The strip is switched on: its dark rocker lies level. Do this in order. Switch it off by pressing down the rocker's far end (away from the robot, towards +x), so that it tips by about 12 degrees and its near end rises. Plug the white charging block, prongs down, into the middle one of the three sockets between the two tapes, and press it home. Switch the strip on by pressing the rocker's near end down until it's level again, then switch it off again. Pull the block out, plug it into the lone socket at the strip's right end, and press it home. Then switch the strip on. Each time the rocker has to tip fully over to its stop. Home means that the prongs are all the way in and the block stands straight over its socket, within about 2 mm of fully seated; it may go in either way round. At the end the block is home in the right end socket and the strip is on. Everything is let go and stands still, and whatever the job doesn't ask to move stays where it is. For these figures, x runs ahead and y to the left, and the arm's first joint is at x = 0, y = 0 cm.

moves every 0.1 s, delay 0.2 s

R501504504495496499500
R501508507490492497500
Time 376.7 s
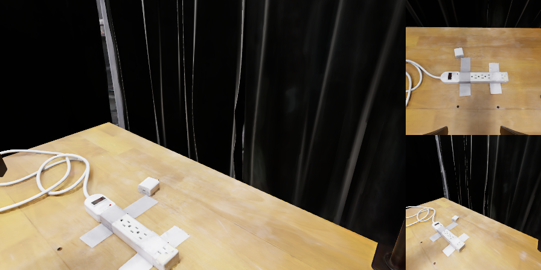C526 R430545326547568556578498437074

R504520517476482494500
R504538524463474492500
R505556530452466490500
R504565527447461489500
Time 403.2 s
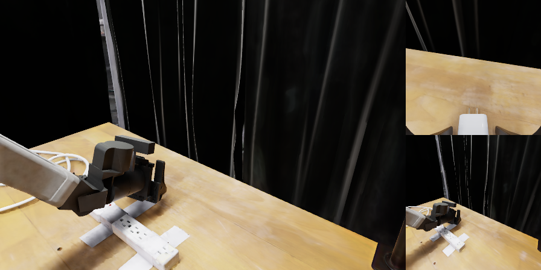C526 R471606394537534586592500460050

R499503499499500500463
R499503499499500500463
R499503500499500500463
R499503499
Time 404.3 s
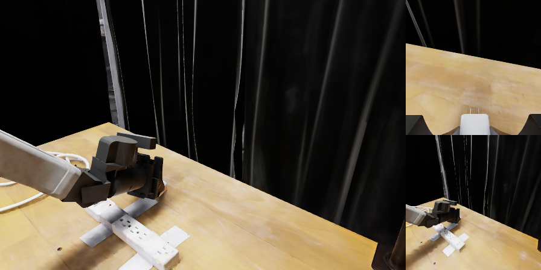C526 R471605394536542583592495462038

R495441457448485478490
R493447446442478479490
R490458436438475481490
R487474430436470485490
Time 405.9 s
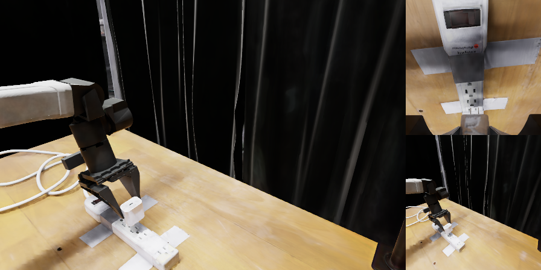C526 R465593354527595485566493575038

R500491498498497497490
R501489499500497496490
R502488500501497496490
R501486500502498497490
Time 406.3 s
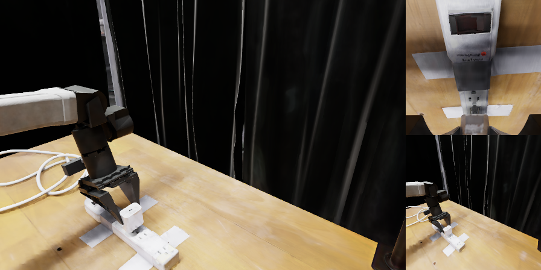C526 R464597353526595482565497576038

R501486501502498497490
R500486500501499497490
R500486501501499497490
R501486501501499497490
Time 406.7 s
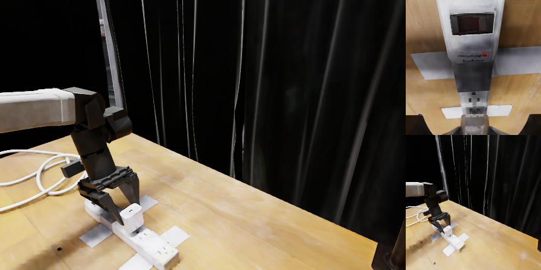C526 R464597353527595483564496577038

R501486500
R501486500
R502486500
R502487500
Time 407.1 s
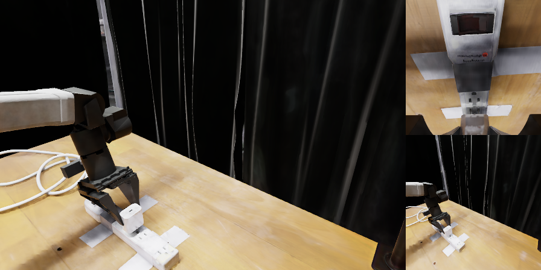C526 R464597353527595483564495577038

R501490501
R500494501
R500498501
hold
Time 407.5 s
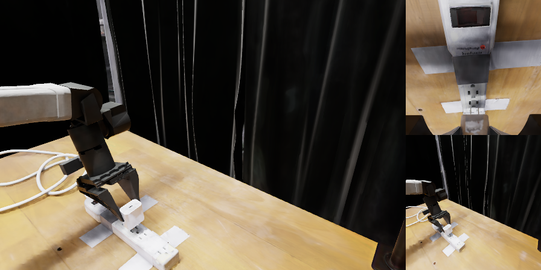C526 R465594352530594483564494577038

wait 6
R499501501
R498502502
R498503502501499500490
R497504502
R498504501
R501501503503500498490
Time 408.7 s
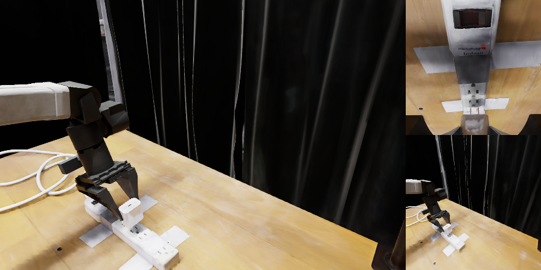C526 R464594352529594483563495578038

R503499505504500498490
R503497505504500498490
R504497507504500498490
R503498505504500498490
